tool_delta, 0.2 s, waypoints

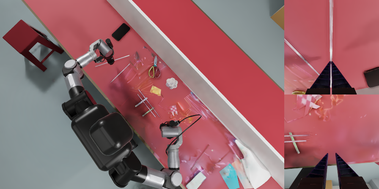R 168 1396 -83, 0 100 0, 60 0 -80, 26. L -260 1448 510, 0 100 0, -34 0 94, 6. Camera 1498, 0 99 15, 100 0 0

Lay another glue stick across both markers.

R500500500500500500499 L496482489500500512494
